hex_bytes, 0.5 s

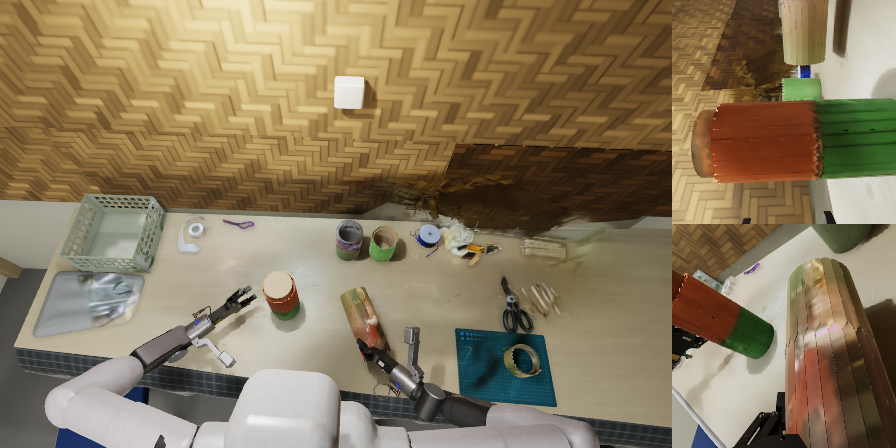R 98 1151 220, -64 41 65, 68 70 22, 11. L -256 1124 361, 79 0 62, 0 100 0, 70. Camera 1259, 1 88 48, 100 -2 0

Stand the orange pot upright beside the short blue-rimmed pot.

85E7C58327FB7F6802FFF800800800800800800008
